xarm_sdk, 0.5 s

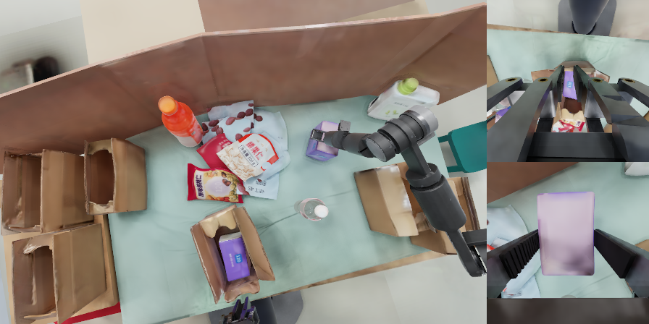R 611 -400 108, 23 -13 -96, -51 -86 0, 73. L 256 -20 227, 1 -15 -99, -5 99 -15, 14. Camera 526 -94 868, 11 -4 -99, -27 -96 0
right.set_servo_cartesian([611.0, -400.2, 107.6, -179.7, -15.2, -30.9])
right.set_gripper_position(826)
left.set_servo_cartesian([256.0, -20.0, 226.6, -171.4, 0.3, -177.0])
left.set_gripper_position(162)

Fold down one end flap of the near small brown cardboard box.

right.set_servo_cartesian([612.4, -401.2, 99.5, -179.8, -15.2, -30.9])
right.set_gripper_position(847)
left.set_servo_cartesian([230.4, -19.7, 222.3, -168.4, -0.1, -175.5])
left.set_gripper_position(0)
